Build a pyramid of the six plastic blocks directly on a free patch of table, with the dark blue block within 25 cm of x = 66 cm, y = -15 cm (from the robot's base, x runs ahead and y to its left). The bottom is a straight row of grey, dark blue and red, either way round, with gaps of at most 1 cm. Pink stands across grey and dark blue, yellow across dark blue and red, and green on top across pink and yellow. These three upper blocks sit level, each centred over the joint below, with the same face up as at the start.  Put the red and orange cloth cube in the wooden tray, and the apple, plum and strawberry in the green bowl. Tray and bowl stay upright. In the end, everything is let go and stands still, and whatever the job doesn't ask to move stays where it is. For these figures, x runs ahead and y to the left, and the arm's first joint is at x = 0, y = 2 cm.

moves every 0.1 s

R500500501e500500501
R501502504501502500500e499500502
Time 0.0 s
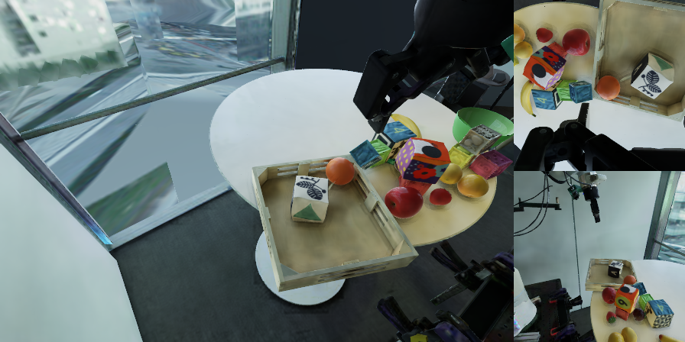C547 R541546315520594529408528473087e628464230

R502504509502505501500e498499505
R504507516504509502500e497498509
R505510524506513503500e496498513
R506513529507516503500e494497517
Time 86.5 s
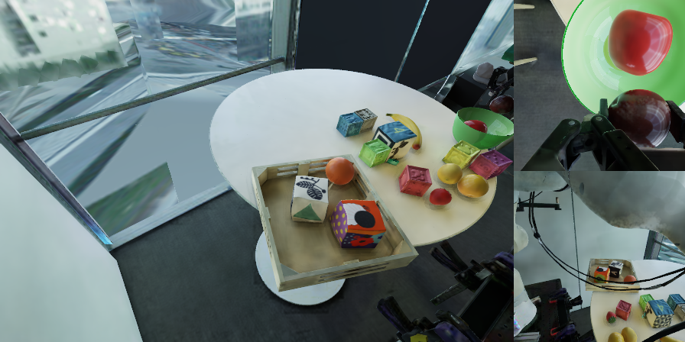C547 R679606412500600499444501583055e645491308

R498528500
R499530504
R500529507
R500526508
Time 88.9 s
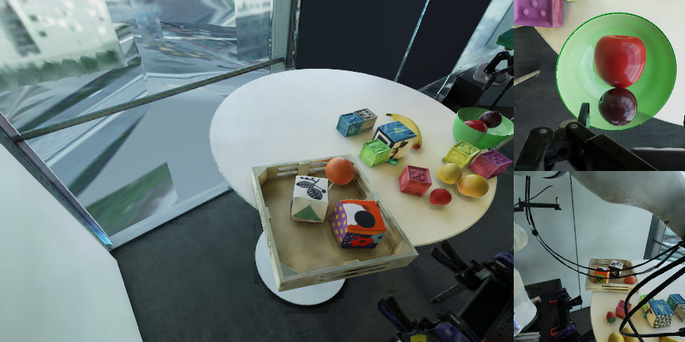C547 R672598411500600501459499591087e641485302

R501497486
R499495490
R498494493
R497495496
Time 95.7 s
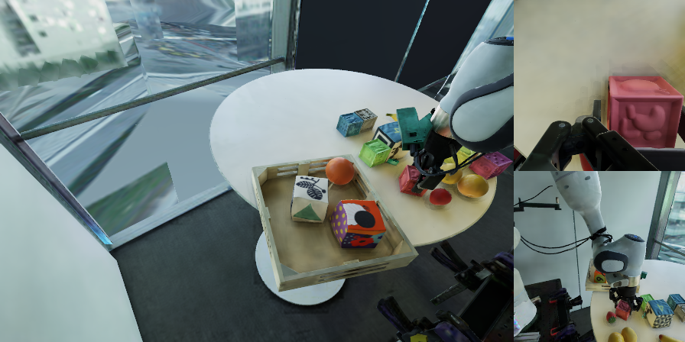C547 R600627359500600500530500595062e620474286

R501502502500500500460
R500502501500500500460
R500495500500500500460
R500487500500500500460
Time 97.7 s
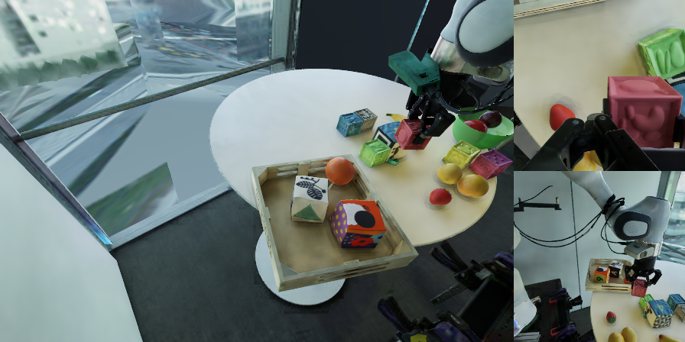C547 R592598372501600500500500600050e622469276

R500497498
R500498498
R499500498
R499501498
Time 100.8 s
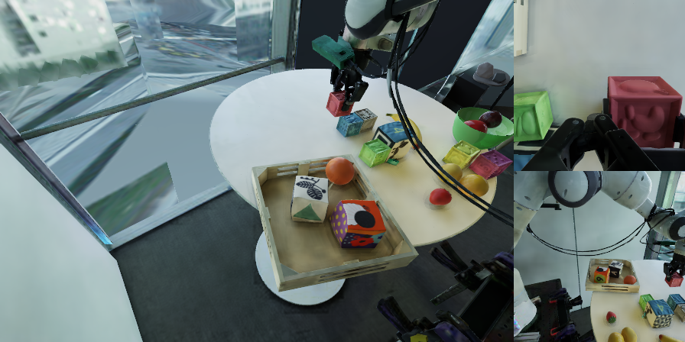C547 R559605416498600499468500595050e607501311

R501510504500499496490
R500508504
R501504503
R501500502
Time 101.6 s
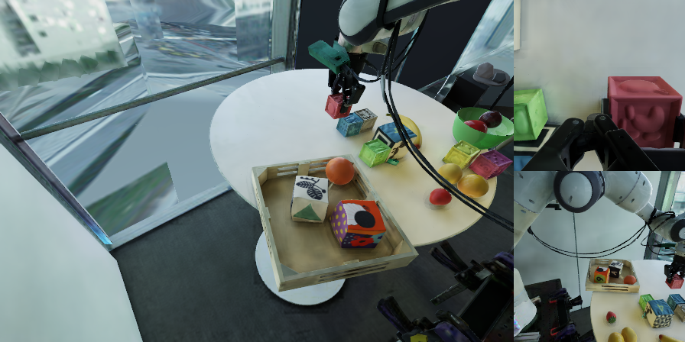C547 R559607418501600500467501594050e605504312

R501499497
R501499497
R501499497
R501499497
R501499497
R500514497
R500529497
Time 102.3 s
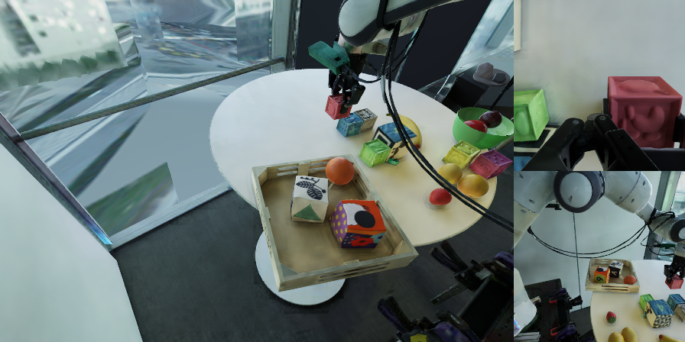C547 R560608417501600499467501594050e605504313

R500527499
R498537502
R497543505
R497548506
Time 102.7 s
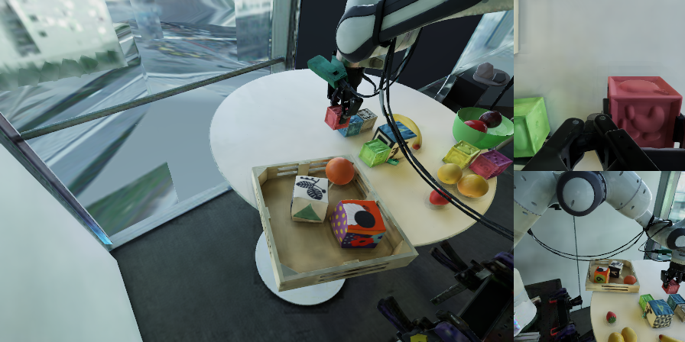C547 R560617415501600498467503594050e605506314

R499542508
R500533509
R500520510
R499510510
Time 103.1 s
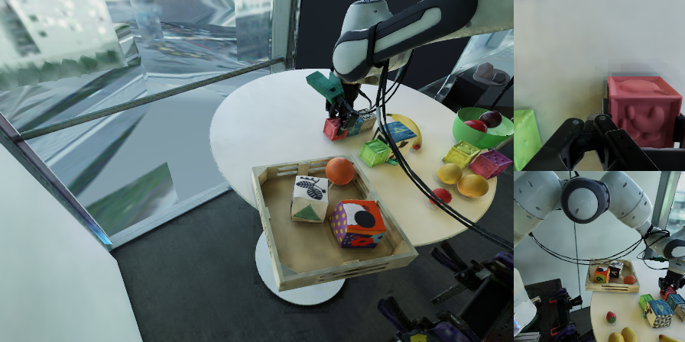C547 R561626415502600497467503594050e604511316

R497504510
R497503510
R497503510
R497503509
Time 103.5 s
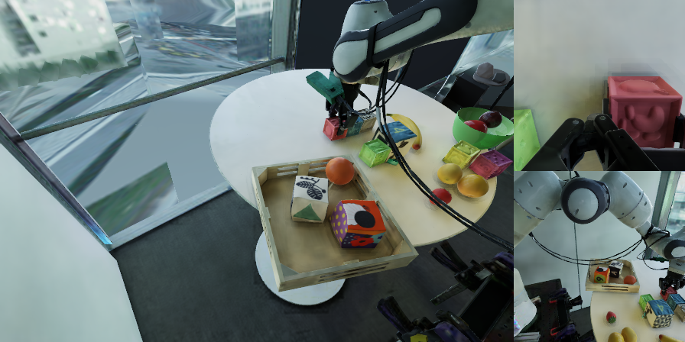C547 R561626416501600498467502595050e604511316

R497504508502500501537
R498505506501500501537
R499504504501500501537
R499503503500500500531
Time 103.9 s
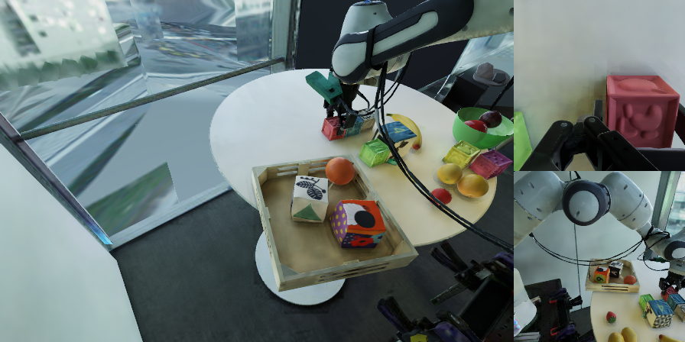C547 R560627418501600500467500595068e604512316

R500480501500500500523
R500458500500500500514
R503446495499500500506
R507440487
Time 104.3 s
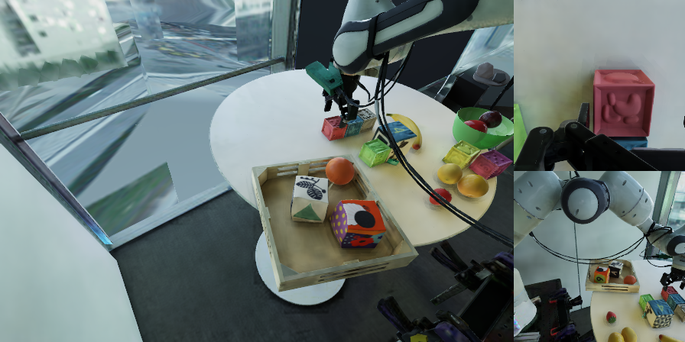C547 R559619420500600502468498595087e605509315

R514439474
R521442464497500499500
R521459464496500500500
R517475467496500500500
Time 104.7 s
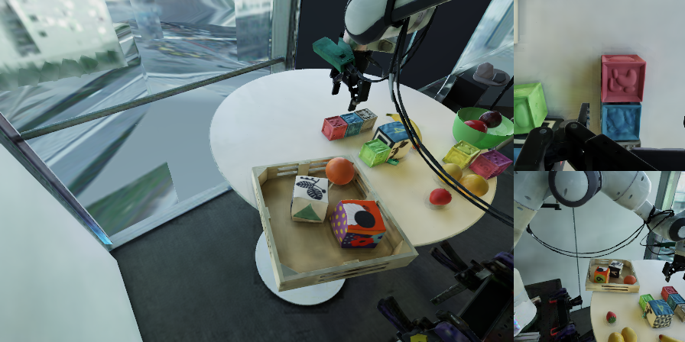C547 R562604418501600503468497595087e607500311

R512489473496499500500
R508497477496499500500
R506499481497499500500
R505498483497499501500
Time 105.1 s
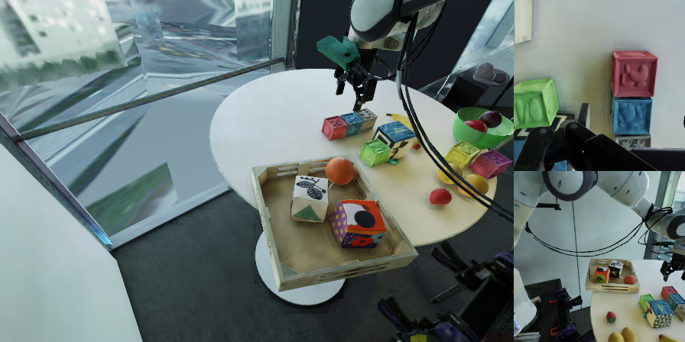C547 R564603415501600501468499595087e608497309

R504496486
R502496489
R500497493
R499500496
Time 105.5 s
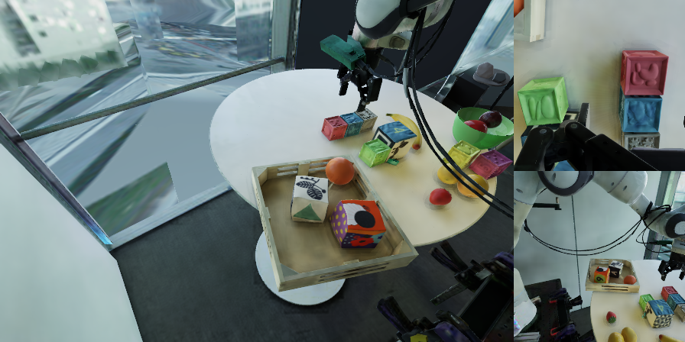C547 R565602412501600500468500595087e609494307

R498502499
R498503501
R498502502
R499501503
R499501503
R499501503
R499501503
R499501503
R499501503
R500501502e499501501
R505502498e501497498
R513502491e504490493
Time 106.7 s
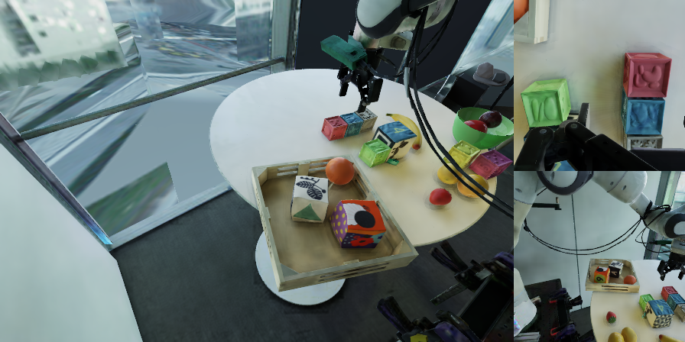C547 R565602411500600499467501595087e609493306

R523503482501501499500e508481486
R534503470e513471477
R544501457e516462468
R552499445500501498500e520455459
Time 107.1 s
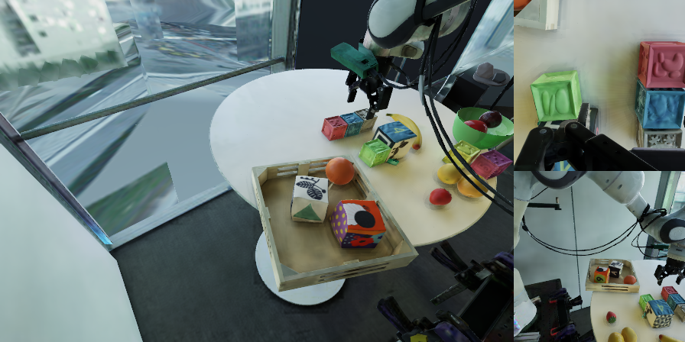C547 R573605406500600499468501595087e612489303

R558498434500502498500e522451451
R561499424500503499500e523450444
R562500416501503499500e524451438
R561502410501503499500e524454435
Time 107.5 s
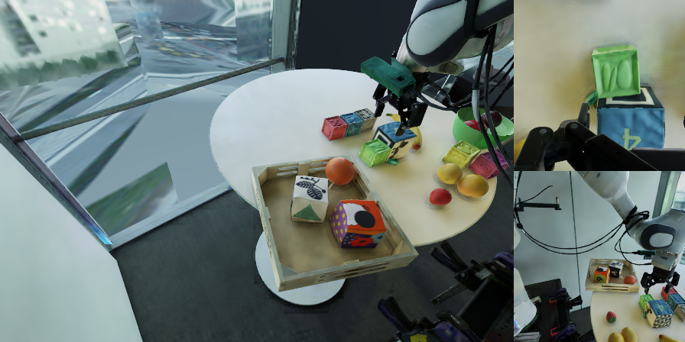C547 R589608389501600499471502596087e618479293

R558503406501503500500e523458433
R554504406501503500500e522463433
R548504410501503501500e520469435
R542503417502503501500e519474438
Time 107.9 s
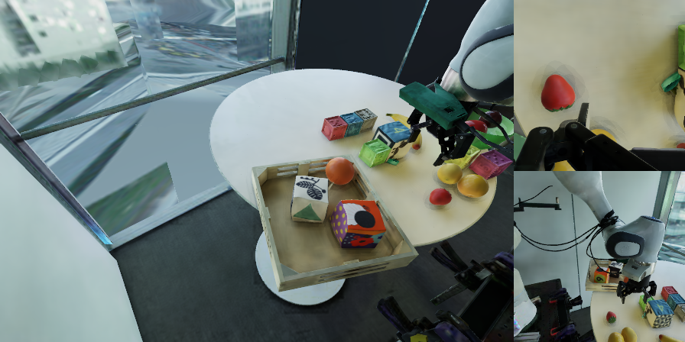C547 R603612365501600498474503596087e623470279

R534501427502502501500e516479444
R527499441e513484452
R518497458e510489463
R511495475e507492473
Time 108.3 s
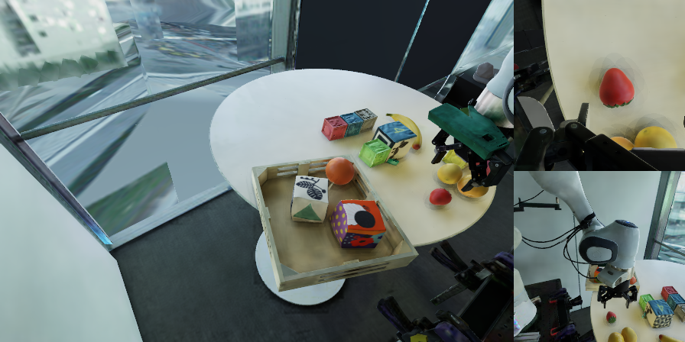C547 R611614350501600498475502597087e626466269

R506494486
R504494493
R503494495
R503495496
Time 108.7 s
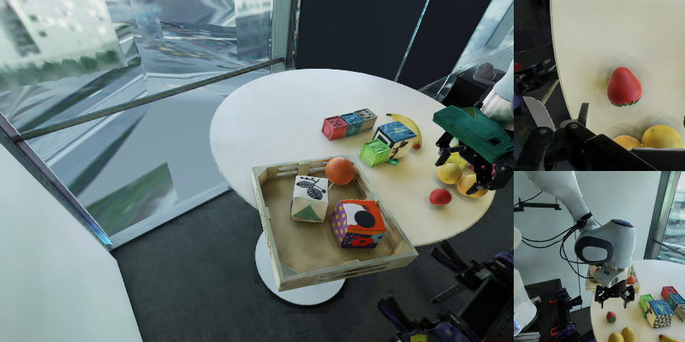C547 R611613348501600499475502597087e627465267

R503495496
R502496496
R500496497
R498498497
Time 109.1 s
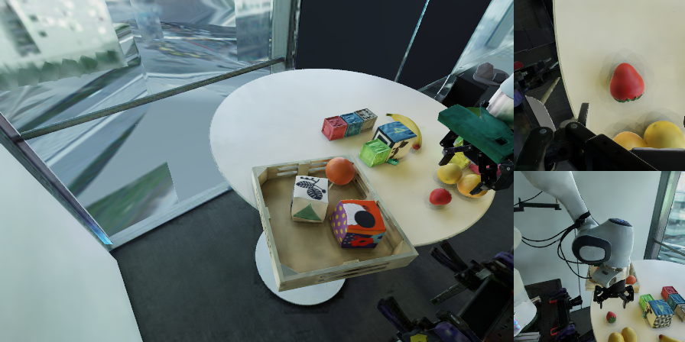C547 R612612347501600499475501597087e627465265

R498499499
hold
hold
hold
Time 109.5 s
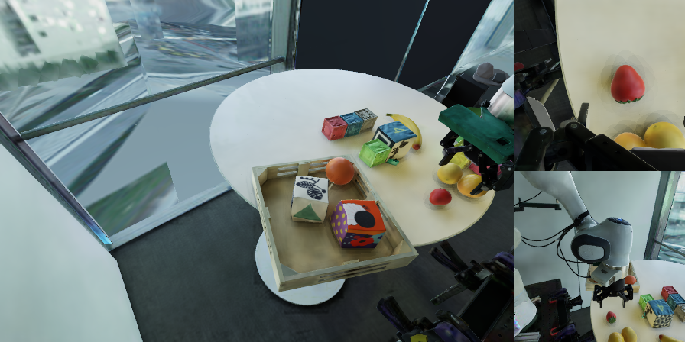C547 R612612347500600500475500597087e627465264

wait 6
R499516501
R499531502
R498535501
R499544500
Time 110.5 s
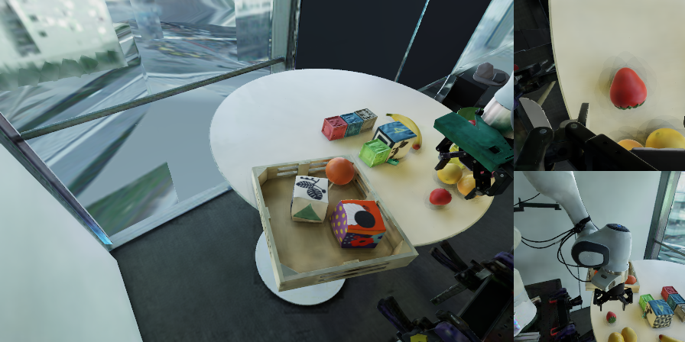C547 R612618347500600500475500597087e626466270

R498548500
R498540501
R498531501
R497518503
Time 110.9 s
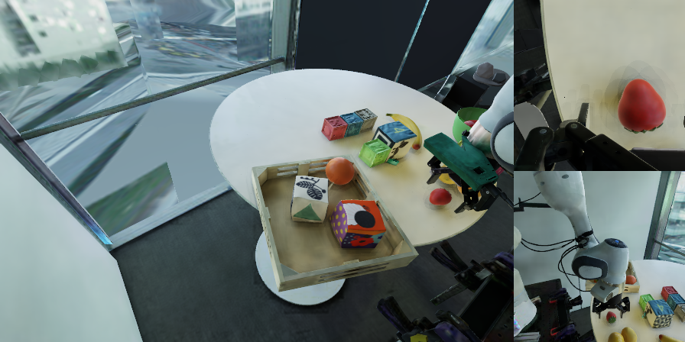C547 R612629346501600500475500597087e624470280

R497508505
R497502505
R497500504
R497500502
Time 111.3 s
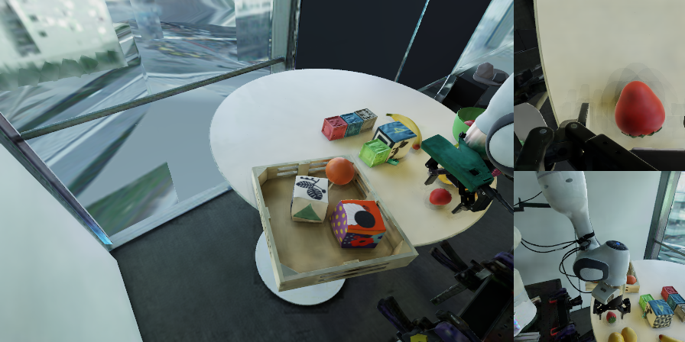C547 R612630347501600500475500597087e624471282

R497500501
R497501501500501500460
R498501500500501500460
R498501500499501500460
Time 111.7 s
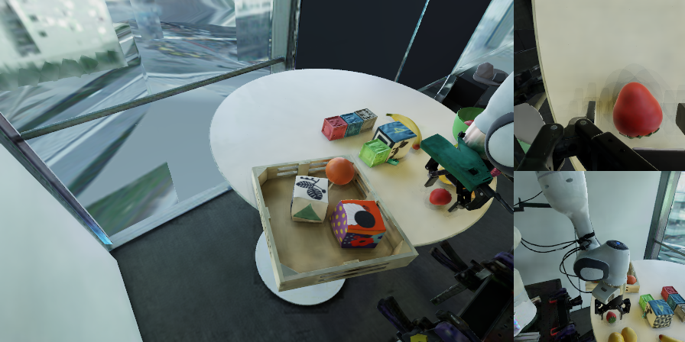C547 R612630347500600500475500597071e623471282

R499501500499501500460
R499501500499501500460
R499501499499501500460
R499493499500501500460
